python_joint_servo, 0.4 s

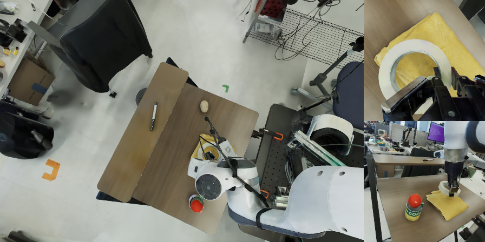R joints 21 36 -6 -119 -15 141 -23, 506 102 86, -15 -26 -95, -79 61 -4, 21. Camera 643 166 949, 9 -21 -97, -92 -38 0
arm.servo_j([0.361, 0.620, -0.096, -2.081, -0.268, 2.468, -0.400])
arm.gripper.move(0.021)

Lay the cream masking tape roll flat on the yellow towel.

arm.servo_j([0.402, 0.635, -0.096, -2.133, -0.234, 2.536, -0.258])
arm.gripper.move(0.000)
